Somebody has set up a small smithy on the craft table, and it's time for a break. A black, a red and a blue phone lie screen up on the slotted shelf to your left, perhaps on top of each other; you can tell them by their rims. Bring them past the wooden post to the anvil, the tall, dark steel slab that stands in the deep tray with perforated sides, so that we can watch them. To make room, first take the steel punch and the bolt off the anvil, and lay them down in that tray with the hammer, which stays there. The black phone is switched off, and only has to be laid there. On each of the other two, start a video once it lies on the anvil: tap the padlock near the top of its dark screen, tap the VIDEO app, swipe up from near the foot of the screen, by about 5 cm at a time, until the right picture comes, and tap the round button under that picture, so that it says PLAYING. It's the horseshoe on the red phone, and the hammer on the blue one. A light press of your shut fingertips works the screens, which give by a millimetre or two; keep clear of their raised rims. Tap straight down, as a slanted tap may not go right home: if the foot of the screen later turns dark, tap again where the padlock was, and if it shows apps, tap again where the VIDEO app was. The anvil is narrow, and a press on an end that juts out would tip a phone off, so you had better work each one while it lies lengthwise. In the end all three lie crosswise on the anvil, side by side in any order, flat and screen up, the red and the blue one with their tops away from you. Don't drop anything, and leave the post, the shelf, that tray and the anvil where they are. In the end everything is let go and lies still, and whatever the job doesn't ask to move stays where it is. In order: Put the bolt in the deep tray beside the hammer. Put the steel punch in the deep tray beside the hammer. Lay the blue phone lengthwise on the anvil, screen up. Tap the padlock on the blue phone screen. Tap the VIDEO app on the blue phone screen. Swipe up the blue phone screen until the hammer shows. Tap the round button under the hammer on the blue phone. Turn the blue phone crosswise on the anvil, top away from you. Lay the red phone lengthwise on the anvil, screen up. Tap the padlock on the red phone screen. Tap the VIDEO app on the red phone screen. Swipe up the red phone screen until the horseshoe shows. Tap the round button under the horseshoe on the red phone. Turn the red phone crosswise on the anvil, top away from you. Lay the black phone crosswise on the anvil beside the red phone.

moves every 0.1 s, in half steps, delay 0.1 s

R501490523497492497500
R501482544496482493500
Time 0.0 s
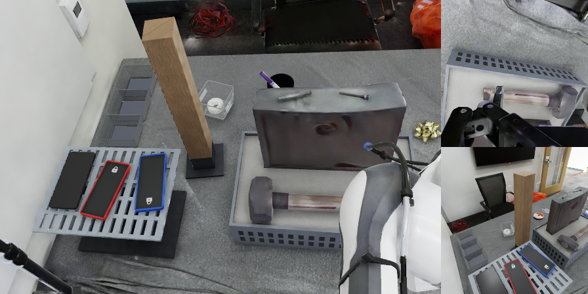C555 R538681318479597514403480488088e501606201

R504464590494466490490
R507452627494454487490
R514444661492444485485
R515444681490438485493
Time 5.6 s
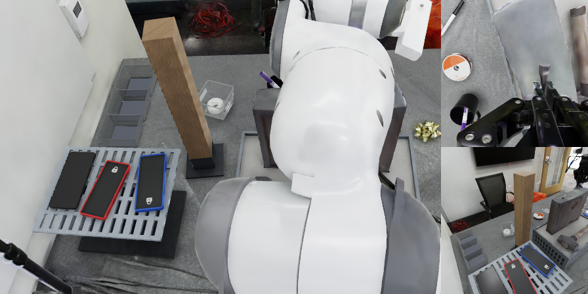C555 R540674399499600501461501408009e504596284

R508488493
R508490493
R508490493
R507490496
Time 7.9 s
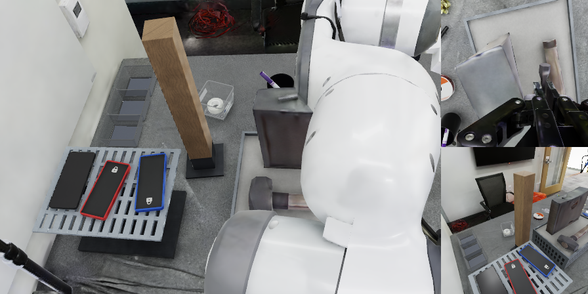C555 R552673378503600496465497406009e508592270

R531646390508472506491
R526664411508472506491
R526670427507474505491
R528668435507474505491
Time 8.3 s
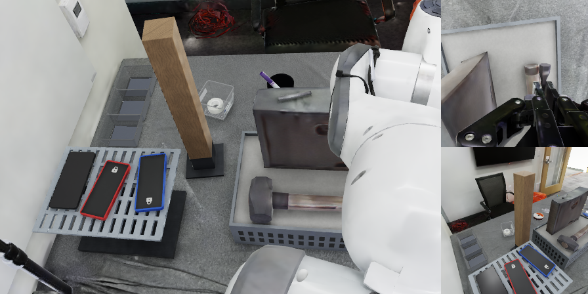C555 R560693362502600497475497403009e511591261

R529670445507476502491
R524672455507480505491
R513658470507486505491
R510644481505490503491
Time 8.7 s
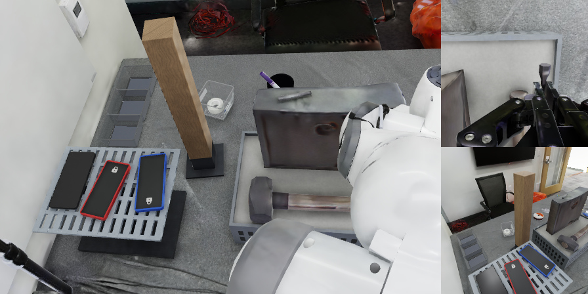C555 R565717353501600497484498401009e512592267

R506616492504494502491
R505596496506496500491
R503572500506496500491
R502554499507496502491
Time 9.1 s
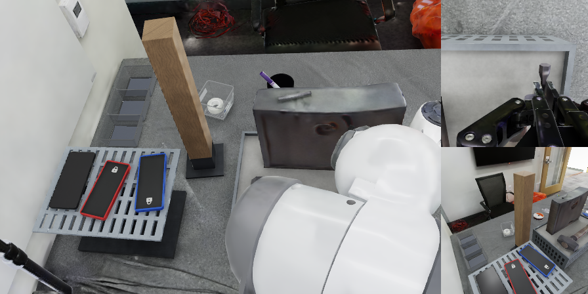C555 R565735352501600497486497401009e511595280

R502538499507496502491
R503528497507498502491
R504516499507498502491
R503508500508498501491
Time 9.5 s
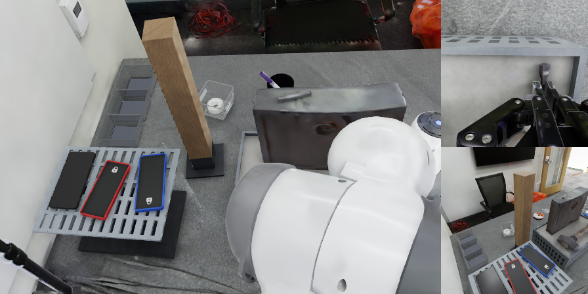C555 R565741352500600497487497401009e510598285

R503504500508498501491
R503500500508498501491
R502500499507498502491
R502500499507498502491
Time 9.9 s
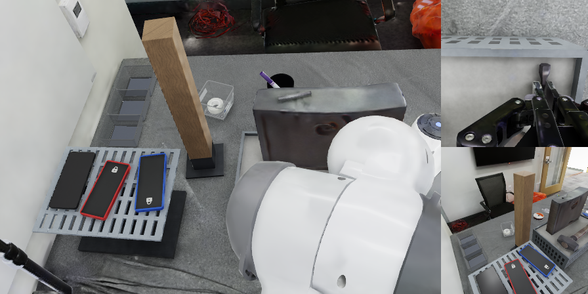C555 R566742352501600497487497401009e511598286

R500502497
R498502494
R496502495
R496500495
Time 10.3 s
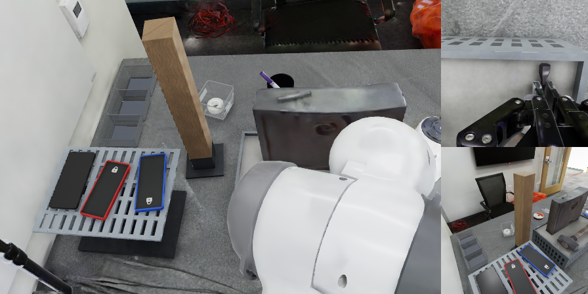C555 R566742352500600500487500401009e511598286

R495498497
R495498497
R499496498500500500514
R500494500500500500511
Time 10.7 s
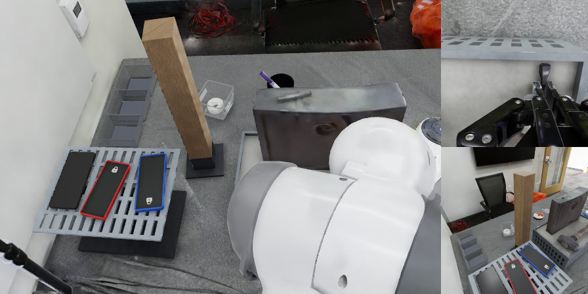C555 R566742352500600500487500401009e511598286

R500472500500500500511
R500448500
R498404501
R493368498
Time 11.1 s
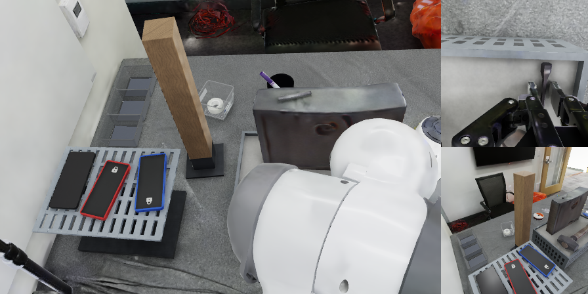C555 R567740353501600501489501401020e511597283

R471338507497502503500
R455320515497500503500
R434322528496498501505
R421330535496496498505
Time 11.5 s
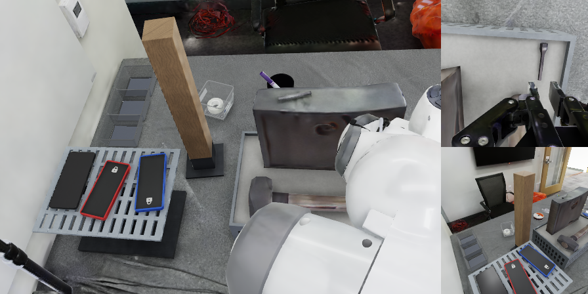C555 R563719355499600502492502400021e512592268

R412342540495494497506
R412350542493494495500
R413354544492494494500
R419356547492496494500
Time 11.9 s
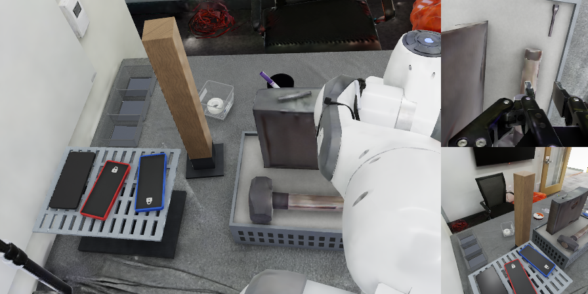C555 R547696363497600503498503400028e511590255

R418366558492496494505
R417376570492496491505
R412398591491496492507
R408420610492496494500
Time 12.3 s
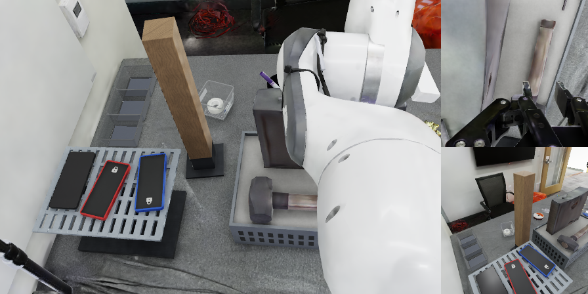C555 R533676372498600504506504400033e509590254

R408448629490498495505
R411472642489498494500
R428502630488500492500
R440522617488500492500
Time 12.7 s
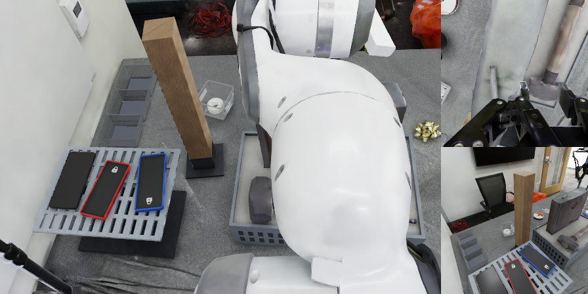C555 R517666388497600505512505401039e505591266

R463542583489502494500
R479550555490506495500
R494544532492506497500
R500536521495506497500
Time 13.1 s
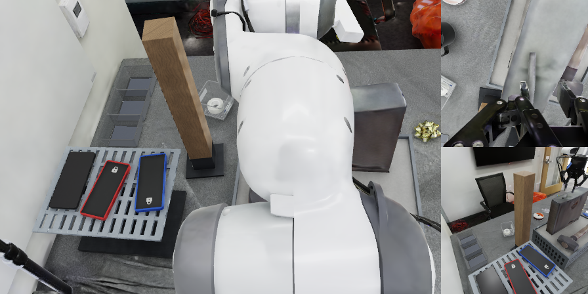C555 R510673399498600501514502401039e500594279

R503520516497506497500
R505510514499506496500
R505506512499506496500
R505504512499506496500
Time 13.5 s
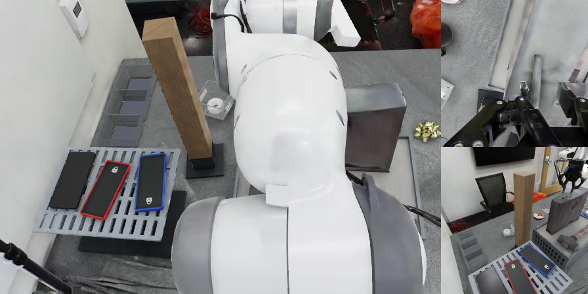C555 R510676400498600500514501401039e500595281

R504504510499506496500
R505504509499506496500
R505504509499506496500
R505502509499504496500
R504500507
R504500505
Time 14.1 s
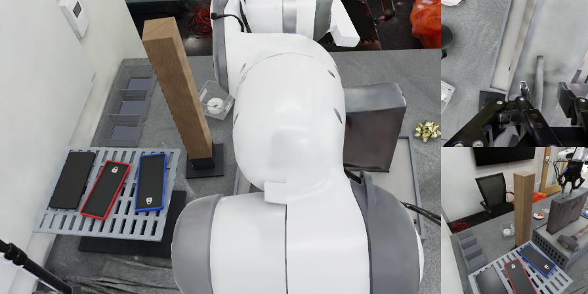C555 R510676401499600500513501401039e499596282

hold
hold
R502498496
R503498495
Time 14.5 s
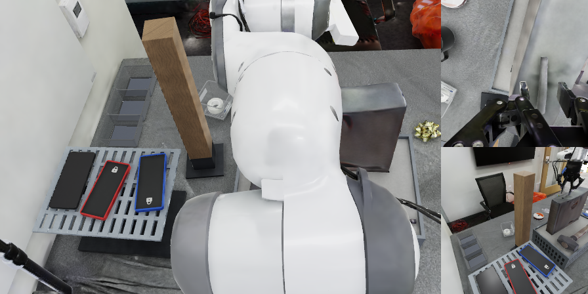C555 R510676402500600501512501401039e499596283

R502498496
R500498494
R500498494
R499498496
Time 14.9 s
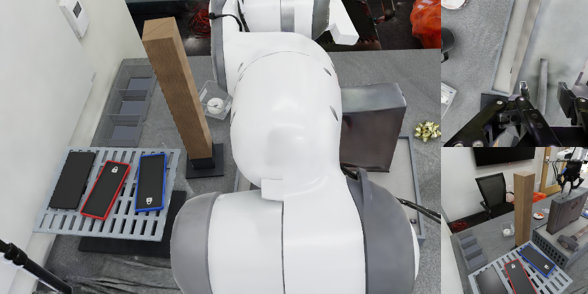C555 R510676402501600500512500401039e499596283

R499498496
R499498496
R499498496
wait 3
R496506493500496500500
R494514490500492500500
R494522490498492501500
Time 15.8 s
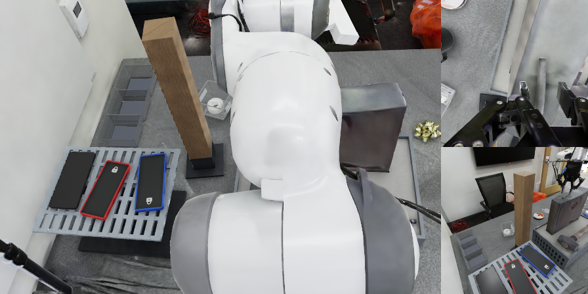C555 R510676402501600500512500401039e499596283

R494530490500494503500
R496530493501494502500
R497530497501494502500
R498524501504494502500
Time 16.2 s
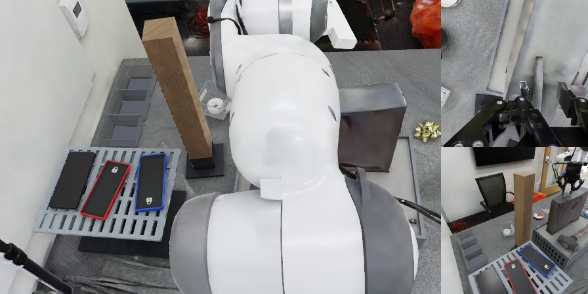C555 R510679400501600498513498401039e499596283

R498518504504494502500
R500514506504494502462
R498512507506494500462
R498512507506494500466
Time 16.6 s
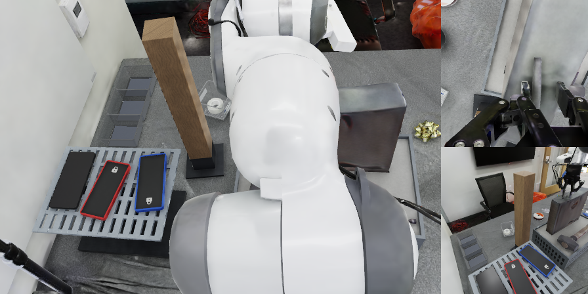C555 R510680400501600497513497401030e499596283

R498512507506494500476
R500510503504494502487
R499510498501496502490
R499510498501498502490
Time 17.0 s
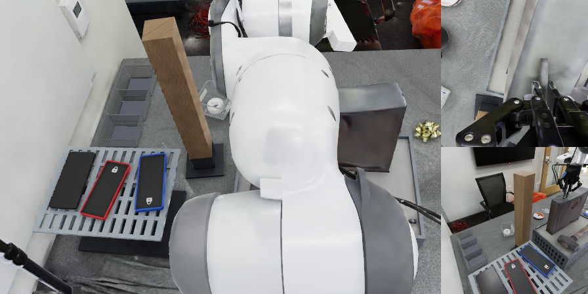C555 R510680401501600499514499401011e499596283

R499510498501498502490
R499510498
R499510498
R499510498
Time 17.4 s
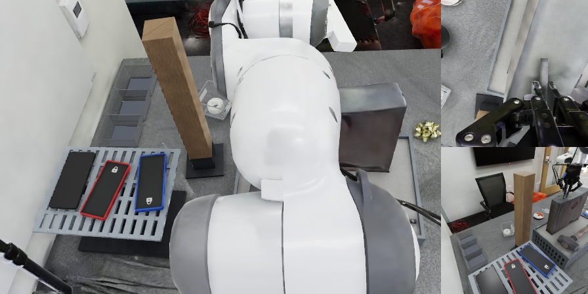C555 R510680401501600500515500401011e499596282

R499510498
R499488498
R499468498
R499450498
R500434497
R502442496
R502456496
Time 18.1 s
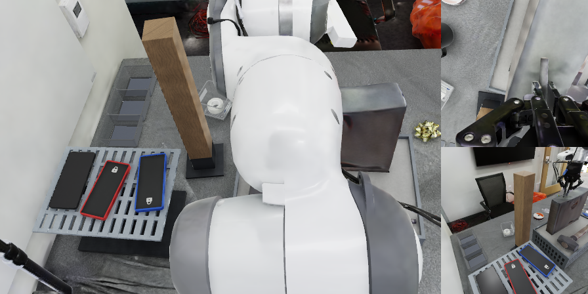C555 R509676401500600501515501401011e499595281

R502474496
R503482497
R503486497
R505486496
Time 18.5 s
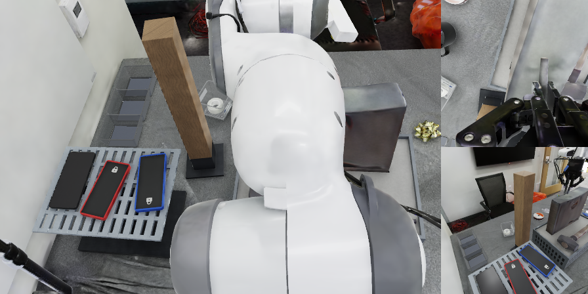C555 R509673401500600502516502401011e499595281

R504486499
R504490502
R504496505
R501502504
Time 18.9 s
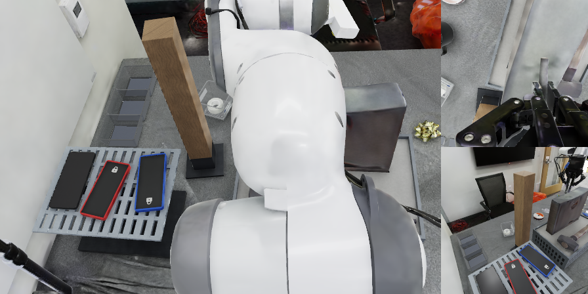C555 R509671400500600500516500401011e499595281

R501506504
R500506503
hold
hold
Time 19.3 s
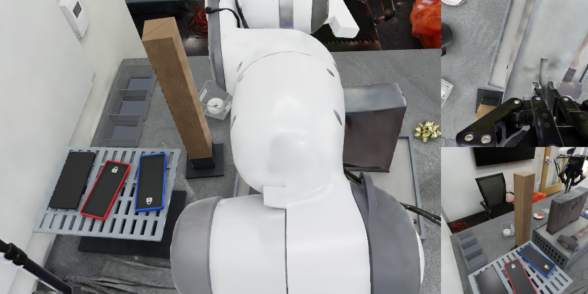C555 R509672400500600500515499401011e499595281

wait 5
R511496479500502500490
R524494460500504500490
R546490422501508502490
R561488388500510503490
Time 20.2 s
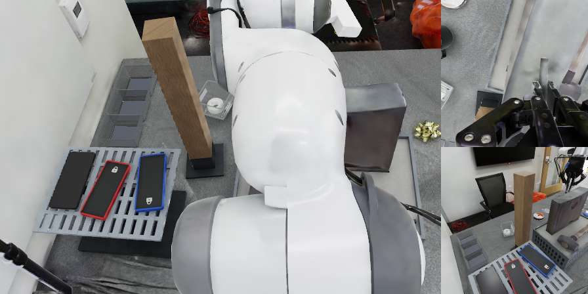C555 R512671400501600499515499401011e500595280

R579492356501514504490
R587498338503516503490
R594532343504518505490
R594562359504520505490
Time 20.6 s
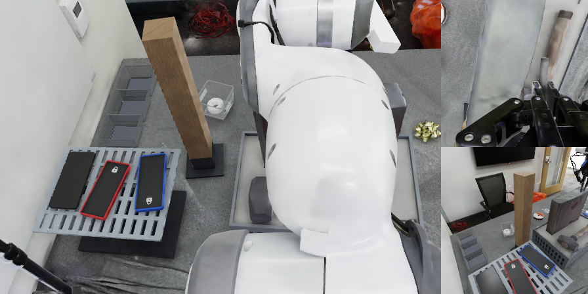C555 R526669383502600498509497400011e505591268

R591604394507520505490
R589632425505520503490
R584650450505516503490
R583656464504514502490
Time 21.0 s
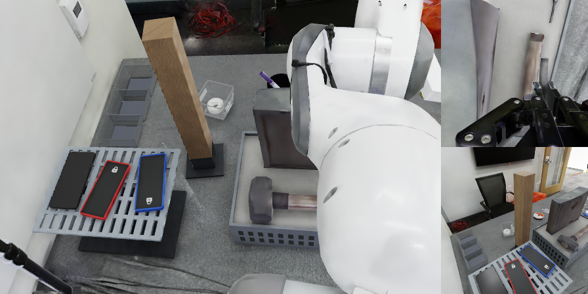C555 R543682368501600498498498400011e509590257

R587658475504514502490
R586658480504514502490
R574662488505512503490
R564666491505512503490
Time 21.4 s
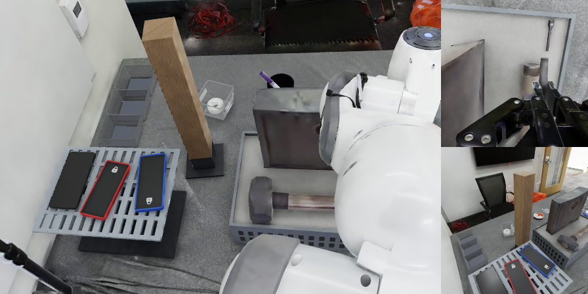C555 R557705363501600498491498400011e510591265

R541658496504508502490
R526648499
R513620502
R504598505
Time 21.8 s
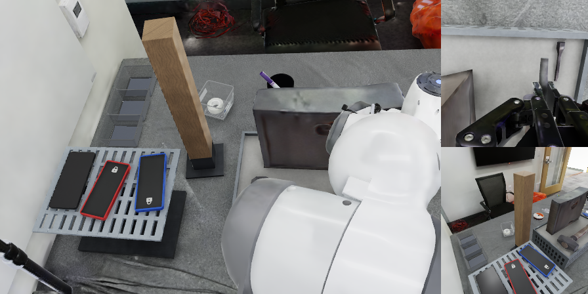C555 R564727361500600498488498401011e510595280

R501570504
R501552504506502500490
R503536503507502502490
R503528503507502502490
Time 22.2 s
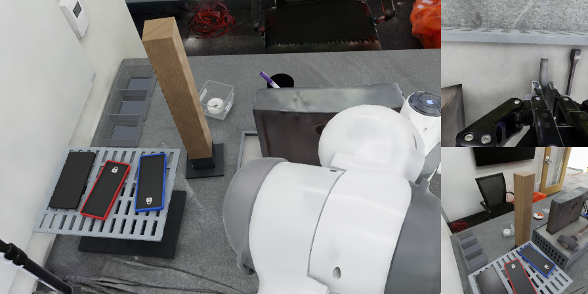C555 R564739362501600497488497401011e510600289

R503516503507502502490
R503508503506502500490
R503502503506502500490
R501500504506502500490
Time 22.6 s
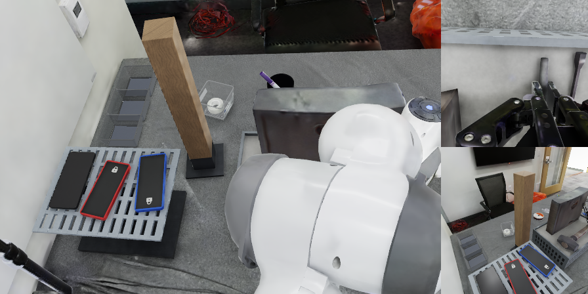C555 R564742361500600497489497401011e510601291

R501500504506504500490
R501500504506504500490
hold
hold
